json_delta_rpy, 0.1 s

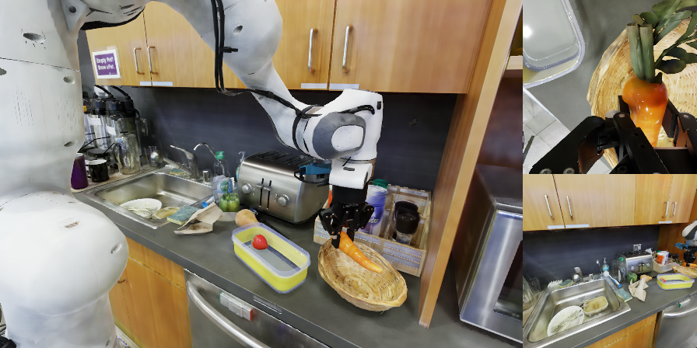R 471 -250 127, 1 0 -100, 77 -64 0, 34. Camera -80 -370 483, 79 51 -33, 54 -84 1

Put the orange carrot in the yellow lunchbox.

{"arm": {"position": {"x": 0.2, "y": 0.4, "z": 0.0}, "grip": 0.00}}
